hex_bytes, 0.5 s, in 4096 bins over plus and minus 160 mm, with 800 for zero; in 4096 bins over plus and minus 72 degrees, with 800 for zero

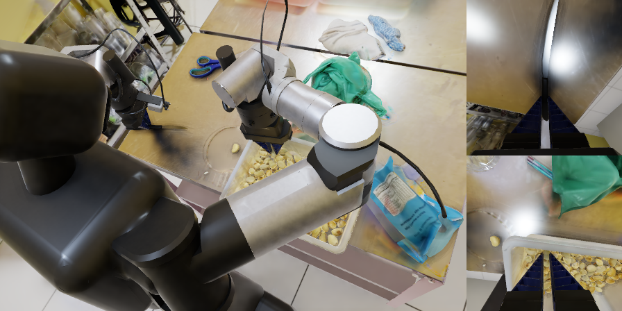R -121 763 413, 0 100 0, 96 0 -29, 13. L -528 801 588, 0 100 1, -16 1 -99, 14. Camera 814, -26 85 46, 96 29 0

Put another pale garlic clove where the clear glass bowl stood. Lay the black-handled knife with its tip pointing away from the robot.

8267735738028037FEFFF8027FD6878028037FFFFF
